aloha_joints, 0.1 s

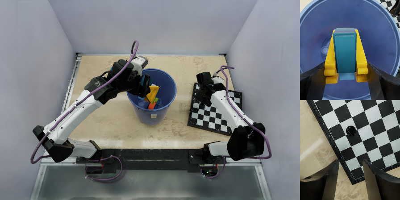R joints 12 77 60 -49 26 46, 289 -294 133, 42 -35 -84, -63 -78 1, 44. L joints -43 77 88 -47 0 -14, 261 44 312, 57 -56 -60, -57 -80 20, 65. Camera -157 16 958, 48 -1 -88, 0 -100 1
[-0.758, 1.349, 1.539, -0.827, 0.008, -0.253, 0.75, 0.209, 1.351, 1.045, -0.863, 0.449, 0.797, 0.51]

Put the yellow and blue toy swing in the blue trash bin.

[-0.764, 1.305, 1.404, -0.645, 0.036, -0.238, 0.27, 0.207, 1.359, 1.058, -0.867, 0.461, 0.797, 0.51]
